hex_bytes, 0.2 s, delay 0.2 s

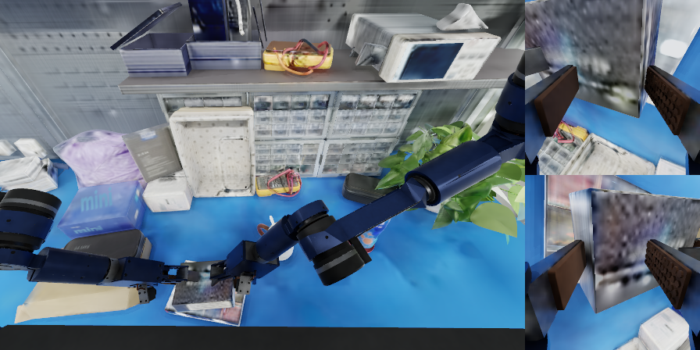R -93 554 208, -50 87 3, -86 -49 -9, 50. L -194 552 215, 49 84 25, -87 49 7, 57. Base. Camera 644, 0 68 73, 100 0 0

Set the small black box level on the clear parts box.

8027FD8038008008006228047FF7FF80080080048E800800800
